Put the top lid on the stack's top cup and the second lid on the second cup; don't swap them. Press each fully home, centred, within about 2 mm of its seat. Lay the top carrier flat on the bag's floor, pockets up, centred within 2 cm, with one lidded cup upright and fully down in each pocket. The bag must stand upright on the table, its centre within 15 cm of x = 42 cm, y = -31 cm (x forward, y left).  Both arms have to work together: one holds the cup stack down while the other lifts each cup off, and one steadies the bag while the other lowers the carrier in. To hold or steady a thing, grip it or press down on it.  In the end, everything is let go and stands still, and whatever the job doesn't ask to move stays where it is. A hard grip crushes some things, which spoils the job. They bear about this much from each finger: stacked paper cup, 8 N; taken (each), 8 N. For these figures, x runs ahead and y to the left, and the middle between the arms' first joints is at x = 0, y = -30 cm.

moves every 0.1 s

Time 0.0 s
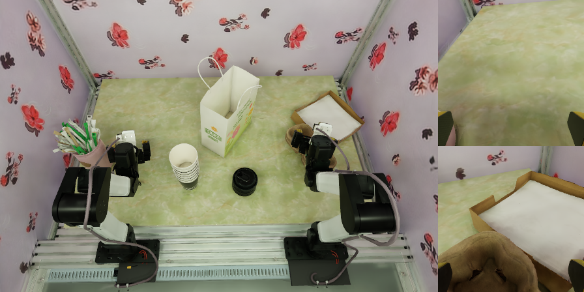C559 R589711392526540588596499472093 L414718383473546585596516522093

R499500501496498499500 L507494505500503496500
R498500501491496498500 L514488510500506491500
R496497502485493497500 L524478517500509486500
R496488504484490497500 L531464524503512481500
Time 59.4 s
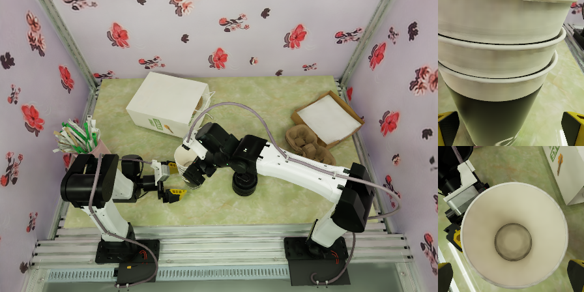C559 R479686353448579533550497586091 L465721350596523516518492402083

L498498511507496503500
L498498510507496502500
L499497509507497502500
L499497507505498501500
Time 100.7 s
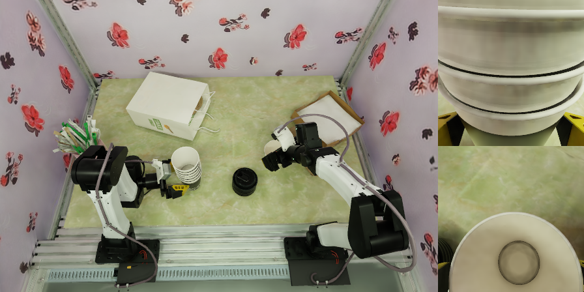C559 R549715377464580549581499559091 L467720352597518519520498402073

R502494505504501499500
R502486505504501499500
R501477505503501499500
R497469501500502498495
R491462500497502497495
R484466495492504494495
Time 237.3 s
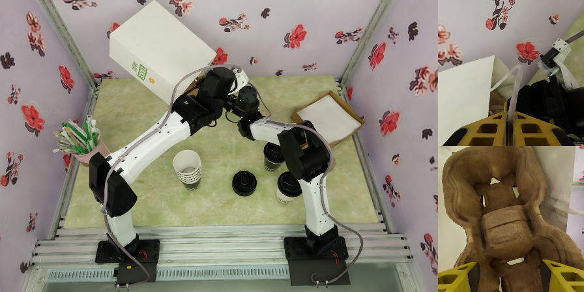C559 R482677421413485546486599507048 L499651399501540591554577465002

R500499500496499492500 L496495503495500492498
R500497499496499491500 L498491504495500490498
R501494499495500490500 L499489504495501489498
R502487498497499491500 L499491504495501489498
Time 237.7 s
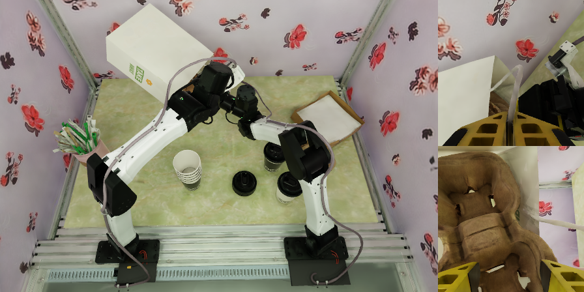C559 R482682421412495547494600500047 L496648400502543590558573464002

R502481497498499492500 L501494506494501489498
R502477497499499492500 L502496505494501489498
R502475498500499492500 L502496507494501488498
R502476498500498492500 L502497508494501488498
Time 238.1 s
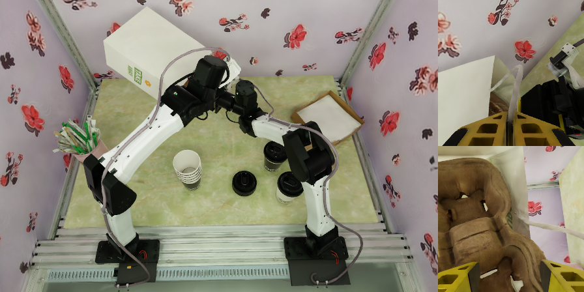C559 R482682421412503547501600495047 L494645400505546589563567462002

R502478497500498492500 L502499509494501488498
R503479497501498494500 L505501508495501490498
R503479496501499496500 L507503507496502492498
R503477497502499498500 L508503506497502494498
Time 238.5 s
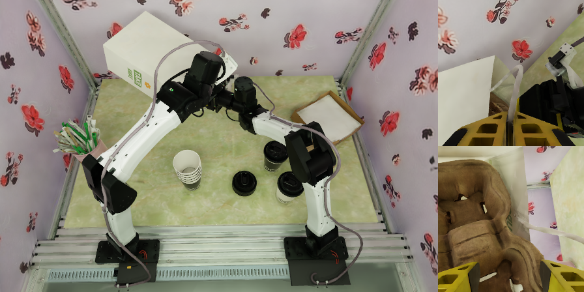C559 R482683421412509547506599492047 L493645401507549587566563459002

R503475497503499499500 L508502507498501494498
R503473497504498500500 L507500507499501494498
R503473497505499501500 L507500507499501495498
R503476498505499502500 L506502506499501496498
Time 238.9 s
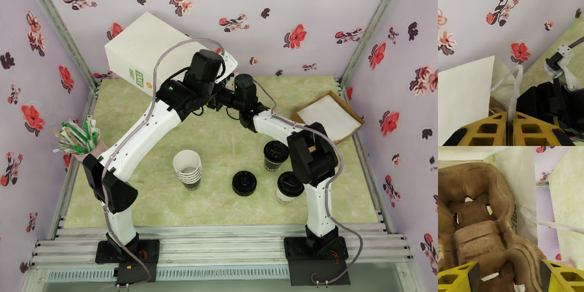C559 R483680421412511547508599493047 L494644401509549587568561459002

R501483498504499502500 L505504505
R500491499 L503505503
R499498499 L500503502
L498499501
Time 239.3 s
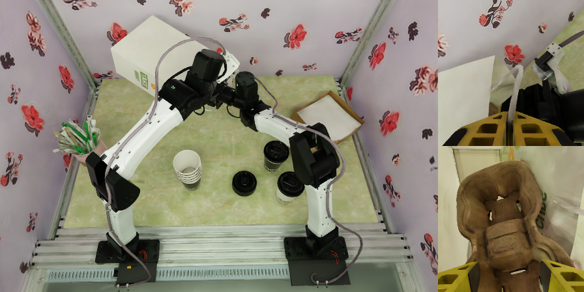C559 R483677420412509546507600495047 L495646402511550586569558456002

L497498501
L497498500
L497498500
L498498500
L498498500
L498498500
L498498500
L498498500
L498499500
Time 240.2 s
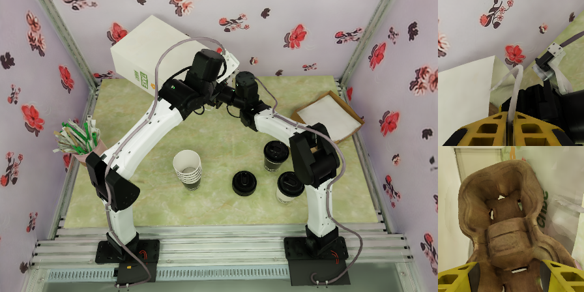C559 R483676420412508546507600496047 L495645402511550586569558457002

R500502501 L498499500
R500503501 L498499500
R500503500 L498499500
R500503500
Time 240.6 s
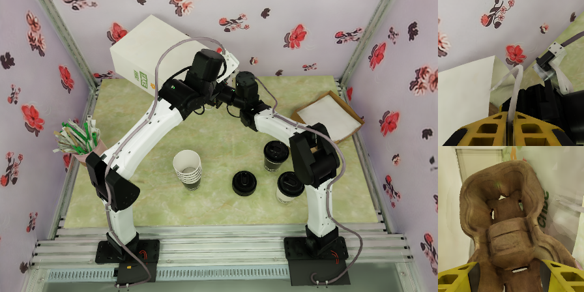C559 R483676420412507546506600496047 L495645402511550586569559457002

R500504500
R501503501
R500503500
R500503500
R500503500
R505502499500499499500 L499500499500500500506
R510502498502498499500
R519504497505499497500
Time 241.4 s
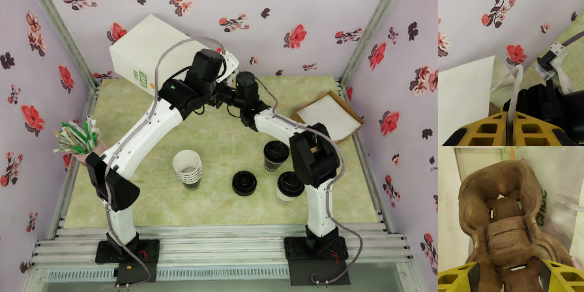C559 R483677420411508545507600496047 L495645403511550586569559457002

R529505498509501494500
R533500496514504491500 L499499499499500499500
R532492493519506489500 L499499500
R525488489522506487500 L498498500498500497500
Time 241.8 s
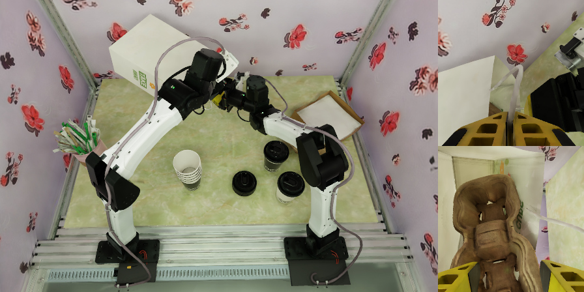C559 R493680419413511549515599504047 L495645403510550586569559458002

R521488488523506486500 L498497500498500496500
R519491490523508485500 L498498500497500496500
R519495491523509485500 L500501499495501495500
R517497492522510484495 L501503498494502495500
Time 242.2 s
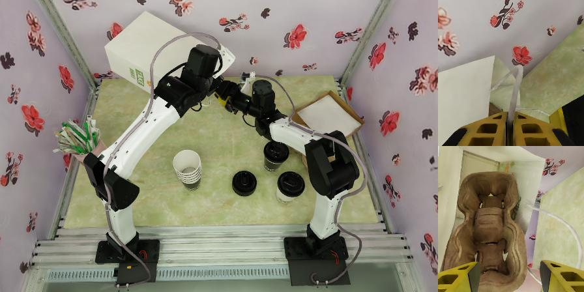C559 R498677415417512554528593522046 L492641404510548587571558460002

R515497492522510484495 L503507498493502495500
R514496492522511484495 L504511499492503495500
R513495490522511483500 L505513499492503495500
R509495488522510483500 L506514499492503495500
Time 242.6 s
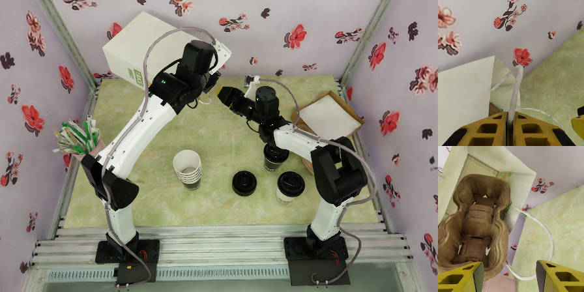C559 R502676411423513562544582536041 L490639404511548587574554460002

R507494488522510483500 L507515499492503496500
R506495489522510483495 L508515499493503497500
R506496490521510483495 L509514499494503498500
R506495490521511483492 L509516500494503498500
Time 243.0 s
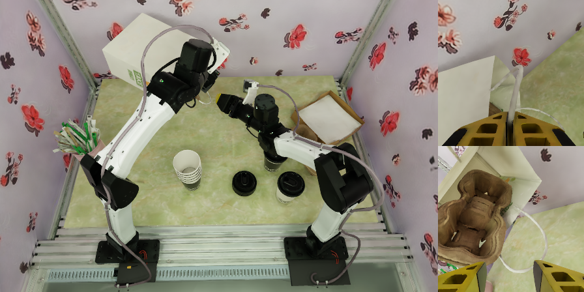C559 R503675407429513569558567547036 L490639404512549586575553460003

R506495491521511483493 L509517500494503499500
R504494491521511483495 L508516500494503499500
R504494491521511484500 L507515500494502499500
R503494491521511484500 L505512500495501499500
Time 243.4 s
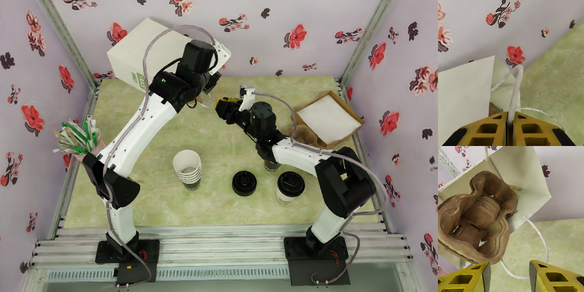C559 R502674403435510575570547554030 L491642404514552584575550456003

R502494491521511484500 L502505499
R501493491521511484500 L500500499
R501492491521511484500 L499497499
R501492491521511484500 L499497500
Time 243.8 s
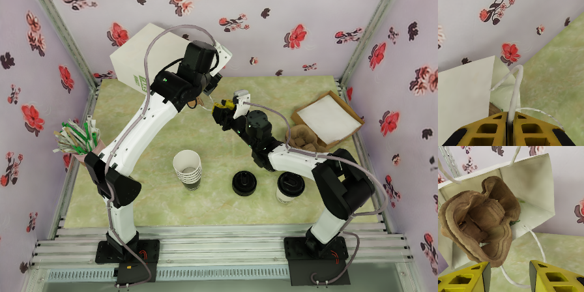C559 R500672399441505581579526556030 L492643404515554583575548454003

R500493492521512484500 L499497500
R499495492521512484500 L500498500
R498498492520512483500 L500498500
R498504494518512482500
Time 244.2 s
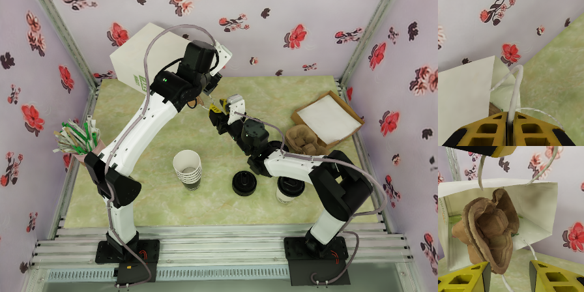C559 R498667394447494584584503553030 L492643404515554583575548454003

R496510495516512482500
R495515496515512481500
R494517495515512480500
R493518496513511481500
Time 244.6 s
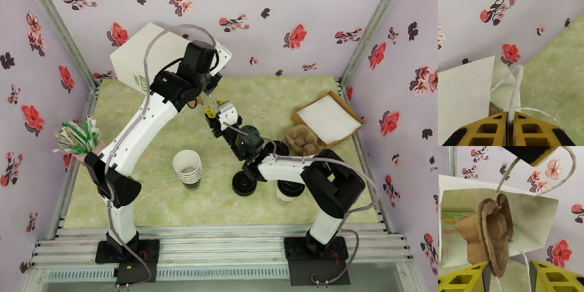C559 R495667391452487587587481545030 L492643404515554583575548454003

R493518497510510484500
R493518498507508486500
R495517500504506490500
R495515502502505492500
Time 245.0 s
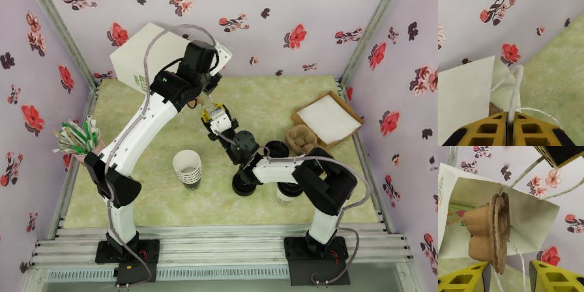C559 R492669390455485588586468539030 L492643404515554583575548454003

R494515503501504494500
R491516503500503494500
R490515503500502495500
R491510503500502496500
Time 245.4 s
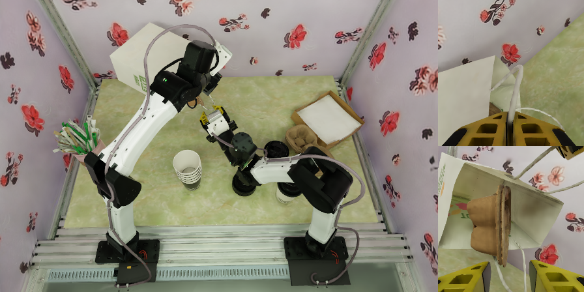C559 R491672390455486588585464538030 L492643404515554583575548454003

R493506503500502498500
R494503502
R495503502
R495504502
